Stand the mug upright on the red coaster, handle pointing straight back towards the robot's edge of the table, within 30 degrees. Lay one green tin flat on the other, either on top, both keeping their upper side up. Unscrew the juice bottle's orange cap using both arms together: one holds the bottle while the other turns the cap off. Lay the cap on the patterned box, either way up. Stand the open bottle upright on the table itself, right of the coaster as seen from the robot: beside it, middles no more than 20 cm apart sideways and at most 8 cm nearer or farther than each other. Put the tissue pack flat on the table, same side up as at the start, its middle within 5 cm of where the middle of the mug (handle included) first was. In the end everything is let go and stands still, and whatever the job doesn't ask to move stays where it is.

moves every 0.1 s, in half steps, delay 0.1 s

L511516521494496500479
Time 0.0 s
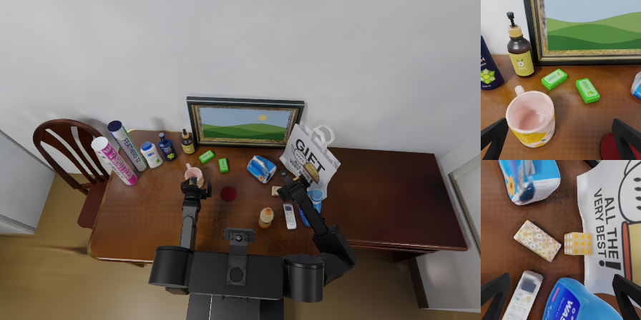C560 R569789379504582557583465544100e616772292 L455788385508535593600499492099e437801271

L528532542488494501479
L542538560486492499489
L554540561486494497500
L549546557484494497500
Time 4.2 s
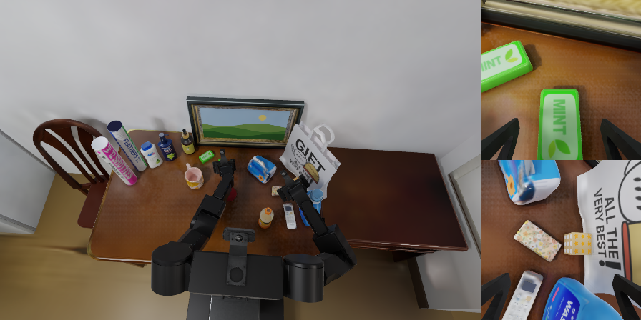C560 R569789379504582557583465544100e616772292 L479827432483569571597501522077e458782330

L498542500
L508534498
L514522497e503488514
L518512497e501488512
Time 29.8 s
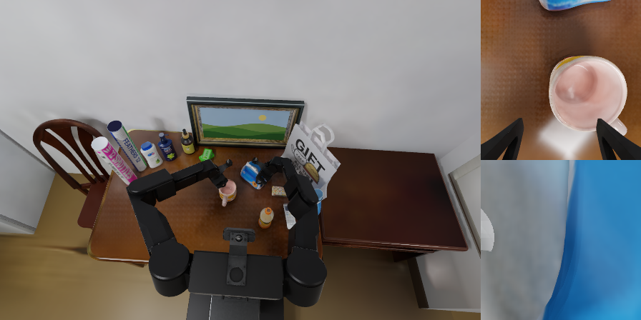C560 R535828406463593497547521586080e577748345 L480805390524597508559492419069e407731347

R492462502 L493486514
R498462502 L493488512
R502470502 L494494506
R502482500
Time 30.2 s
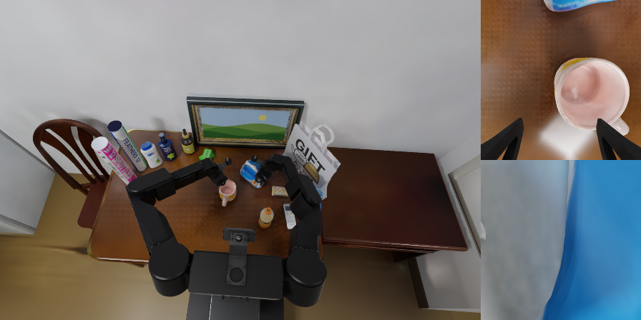C560 R533821406462593498546521586079e580748345 L480803392524597509559493420069e406730347

R500486500
R502484500
R504482500
R504482502
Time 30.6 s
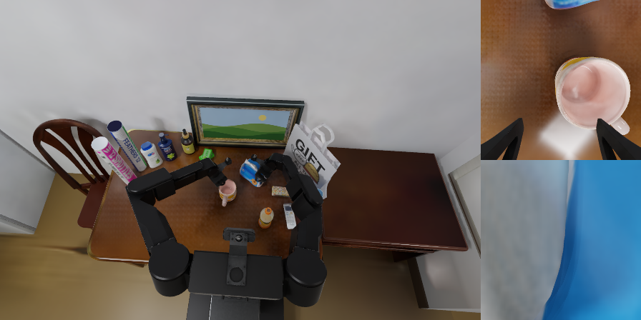C560 R533819406462593497546521586079e581748344 L479803392524597509559493420069e406730347

R504482500
R504482500
R504488502
R504494502
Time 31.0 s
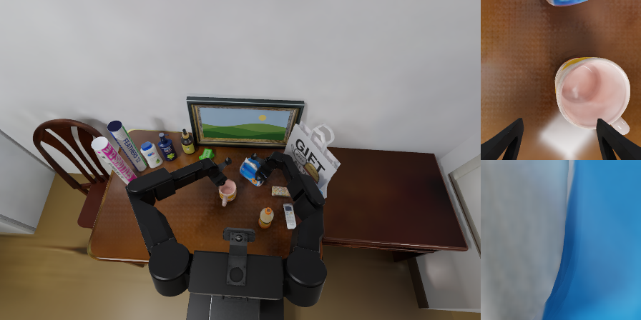C560 R532816406462593498546521586079e583748344 L479803392524597509559493420069e406730347

R504496502
R504496502
R504496502
R504496502
R504498500
R504498500
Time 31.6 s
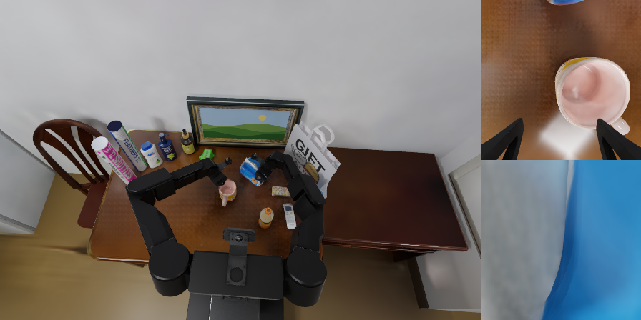C560 R533816407462592498546521586079e583748344 L479803392524597509559493420069e406730347

hold
hold
hold
R503512490504486498490
R509522483508470496490
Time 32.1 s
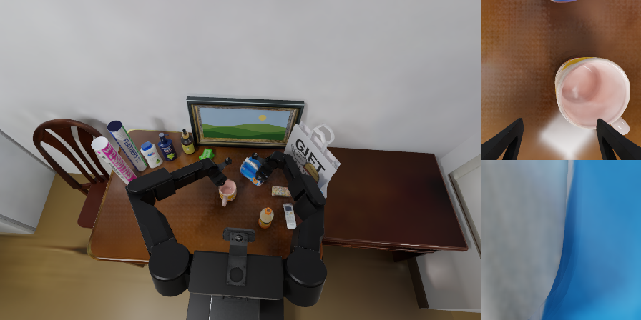C560 R532815406460591498542520588079e584747344 L479803392524597509559493420069e406730347

R521530481508464492490
R523526485508466492490
R515524487510466493490
R505524484510464495490
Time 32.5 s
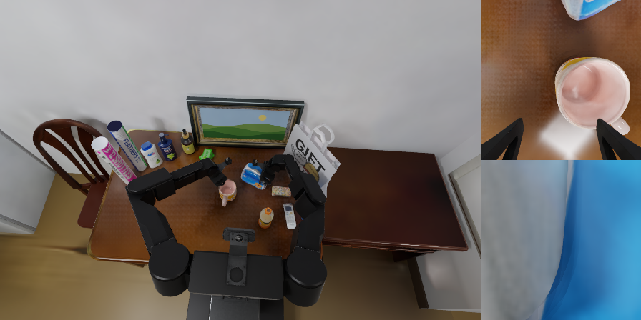C560 R536820402463593495521513597079e583745345 L479803392524597509559493420069e406730347

R501530490506472496490
R500536498504478496490
R498522502502490496522
R500508502500498494522
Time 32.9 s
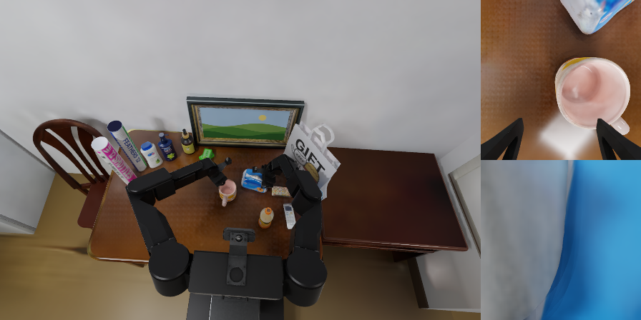C560 R536826400464593493502508600079e578742348 L479803392524597509559493420069e406730347

R504502502500500498520
R506502502
R506502502
R506502504
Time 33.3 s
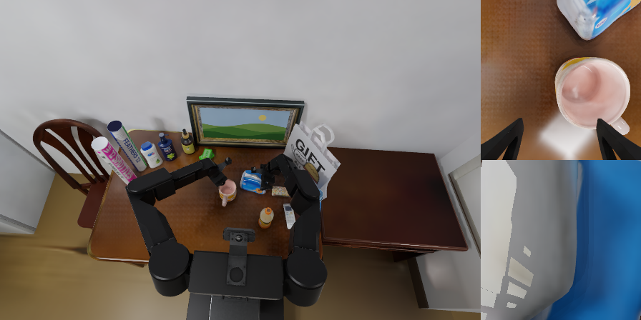C560 R536827400465593493502509600099e577742349 L479803392524597509559493420069e406730347

R506502502
R514480505
R516460507
R517442515
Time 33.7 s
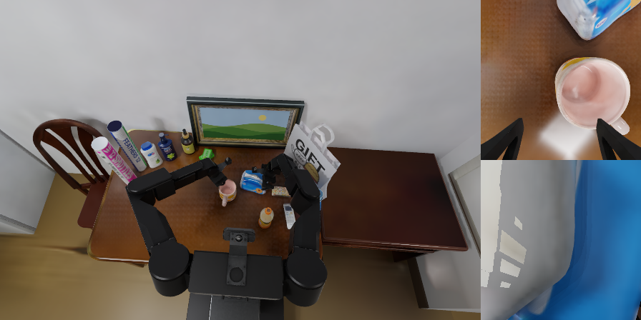C560 R538825400467594491502510600099e578740349 L479803392524597509559493420069e406730347

R521438519
R517444511502508502500
R512452505502514502500
R516454493504520504500 L525502513502510498523
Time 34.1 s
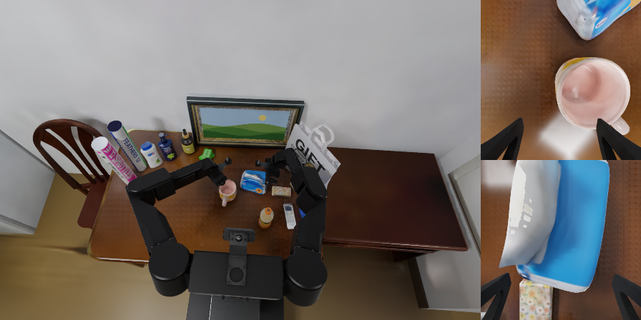C560 R542813404468595494507508599099e585738347 L479803392524597509559493420069e407730348

R517460477502524504500 L552502525502518496523
R518460459502524504500 L566504538502520496522
R511450455504526504500 L582504533504524494510
R505446450506524502500 L572508532502520496506
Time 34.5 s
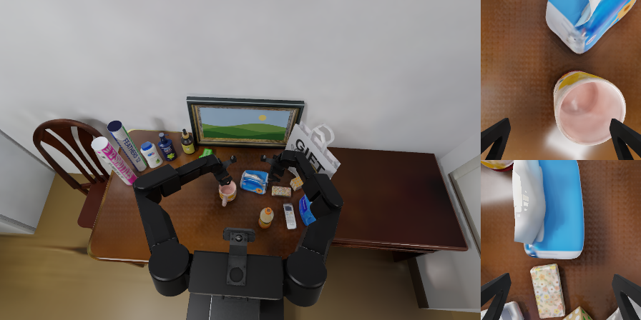C560 R549803402469595505533506594099e602741337 L490803397529595506546491412099e415730352

R501444446504524504500 L560512533502518498500
R501446444504524504500 L564512532502520496500
R507448446504524502500e559488449 L566512530502520496500
R509448445504526502500e555480453 L564518532502520498500e587516519
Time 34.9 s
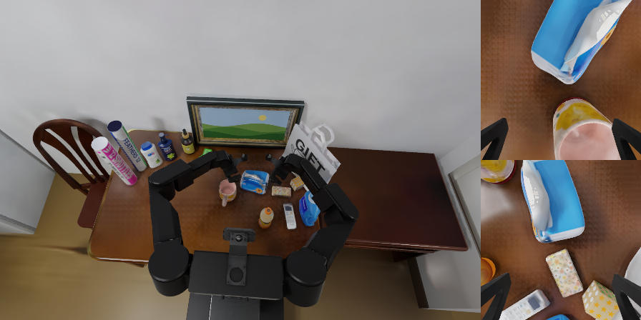C560 R551791394470594515554504584099e614741327 L503804402534594501532490406099e430731357

R513450445504526498500 L560524533502518498500e595518515
R505450448504522500500 L543526524498506494500
R499458454504516502500 L517530511
R500468462502512502500e525476479 L504528502498500502500
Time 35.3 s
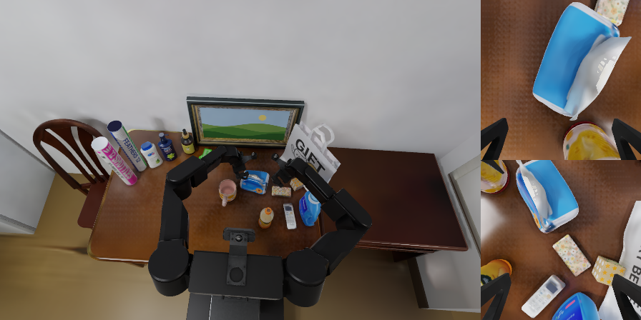C560 R555782387476594523570500571099e622737320 L513806407536593499521491403099e442732360

R500486474500506502500e517470489 L498524496
R505486480500504498500 L504522492
R505482484500508500500 L507522488498504500500
R501482482502508500500 L509524487
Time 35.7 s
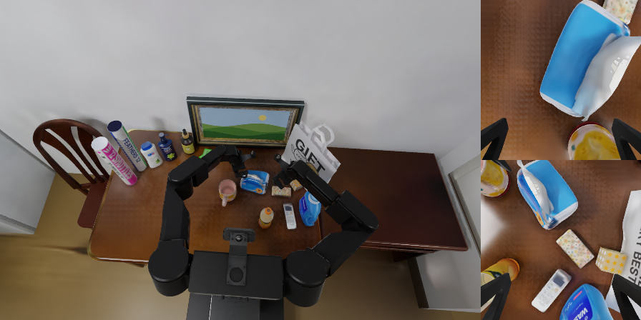C560 R556779384477594524575501566099e625733318 L510807409535593500523491403099e444732360

R503482484502506500500e512472495 L511526487
R501484484502504500500e512466497 L513524485
R507484486500504498500 L511526485
R503490486500506500500 L509524485
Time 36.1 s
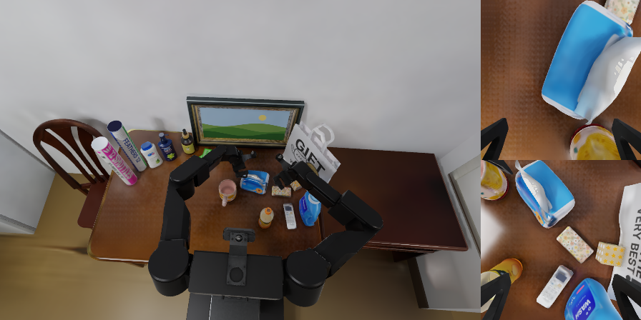C560 R558775382479594527579500561099e626730317 L511808410536593500522492403099e446732360

R499492486 L509524485496504500500
R499494488e506482498 L509522483
R502496494e504482500 L509522485
R504498494 L507522484
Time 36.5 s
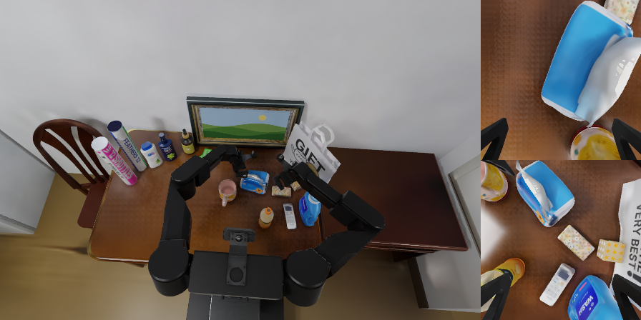C560 R558774381480594527580500560099e627728317 L511808410536593499522491403099e447732360

R500502494 L509520483
R498504494 L507516486
R500504494 L506506492
R500502494
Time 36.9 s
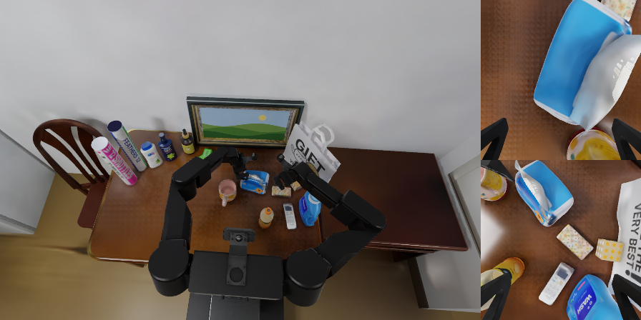C560 R558774381480594527580500560099e627727317 L512811408536593498521490403099e447734360

R500502496
R500502496
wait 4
L502504502506508502500
L504508506512516501500
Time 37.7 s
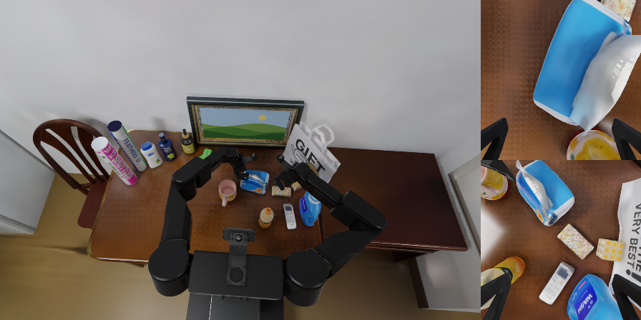C560 R558774380479594527580500560099e628727316 L512811408535594499519492402099e448734360

L510508505512520501500
L513504511514518503500
L512524507510508501500
L514542501
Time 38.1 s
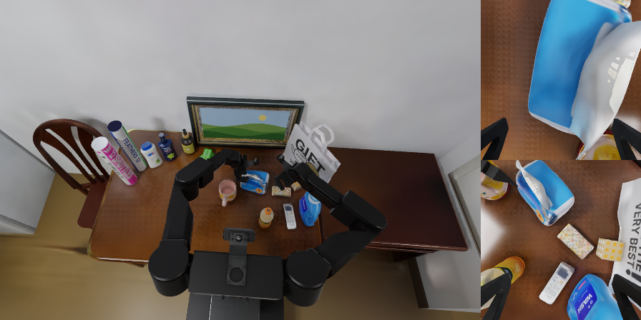C560 R558774380479594527580500560099e628727316 L515816407535594502506500400099e452735360

L514552495
L513558485
L507544488
L502528498
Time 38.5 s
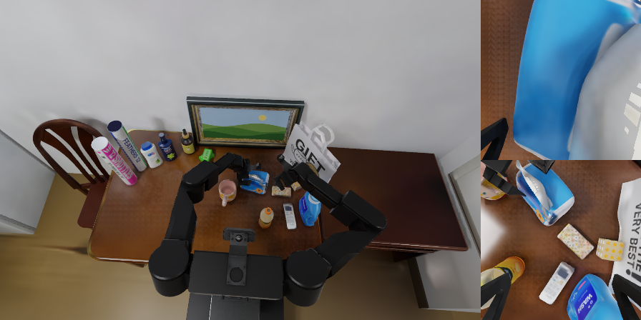C560 R558774380479594527580500560099e628727316 L518825405535594501505500400099e457738359

L496514506
L498510504
L498506502
L498506500
